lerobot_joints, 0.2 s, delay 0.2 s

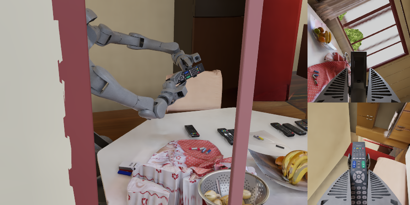R joints 18 -65 -107 -103 134 -5 53, 519 12 328, 34 90 25, 40 10 -91, 50. L joints -8 64 66 -82 -119 47 -43, 574 56 358, 25 -97 0, -40 -10 91, 60. Camera 549 -1768 834, -10 93 -34, 99 10 0
{"right_j1.pos": 18.0, "right_j2.pos": -65.3, "right_j3.pos": -106.6, "right_j4.pos": -102.8, "right_j5.pos": 133.6, "right_j6.pos": -4.9, "right_j7.pos": 52.7, "right_grip.pos": 42, "left_j1.pos": -7.7, "left_j2.pos": 64.2, "left_j3.pos": 65.7, "left_j4.pos": -81.7, "left_j5.pos": -119.2, "left_j6.pos": 47.3, "left_j7.pos": -43.4, "left_grip.pos": 50}

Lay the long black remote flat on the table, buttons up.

{"right_j1.pos": 18.0, "right_j2.pos": -65.2, "right_j3.pos": -106.6, "right_j4.pos": -102.8, "right_j5.pos": 133.6, "right_j6.pos": -4.9, "right_j7.pos": 52.7, "right_grip.pos": 7, "left_j1.pos": -7.8, "left_j2.pos": 64.9, "left_j3.pos": 65.8, "left_j4.pos": -81.1, "left_j5.pos": -118.6, "left_j6.pos": 47.9, "left_j7.pos": -44.7, "left_grip.pos": 55}
